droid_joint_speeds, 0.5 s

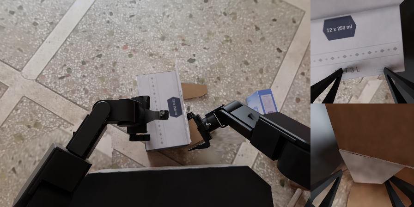R joints -37 19 84 -41 22 46 -64, 295 -83 93, -40 84 -35, 90 43 -1, 96. L joints 23 -19 -39 79 23 -60 -63, 353 58 172, -1 -37 -93, -100 4 -1, 99. Camera 226 64 950, 23 -5 -97, -5 -100 4

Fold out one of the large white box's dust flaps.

[0.01, 0.03, 0.00, -0.03, -0.01, 0.00, 0.01, 0.04, 0.00, 0.00, 0.00, 0.00, 0.00, 0.00, 0.00, 0.00]
